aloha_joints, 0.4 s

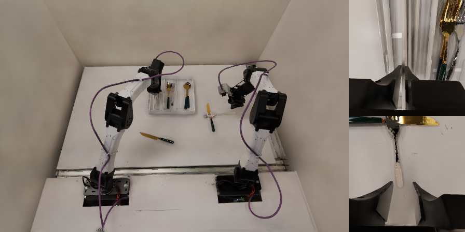R joints -10 123 101 -73 -28 -106, 407 -330 83, 1 48 -88, 100 6 5, 36. L joints -25 143 129 -51 -11 -18, 515 94 62, 46 -1 -89, -6 -100 -3, 5. Camera -186 10 954, 52 -2 -86, -3 -100 1
[-0.432, 2.494, 2.244, -0.884, -0.186, -0.320, 0.06, -0.181, 2.146, 1.771, -1.279, -0.486, -1.846, 0.44]

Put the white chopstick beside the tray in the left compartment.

[-0.445, 2.497, 2.186, -0.753, -0.199, -0.348, 0.00, -0.193, 2.203, 1.653, -1.190, -0.518, -1.898, 0.45]
